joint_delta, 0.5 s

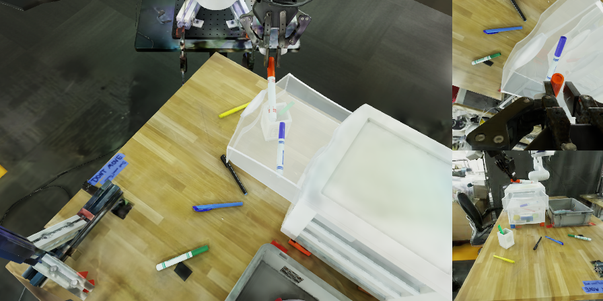R joints -22 -14 35 -136 3 156 12, 582 127 389, 50 3 -86, 1 100 3, 13. Camera 1053 33 906, -46 1 -89, 0 100 1

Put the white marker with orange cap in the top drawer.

R432649613629221461784487
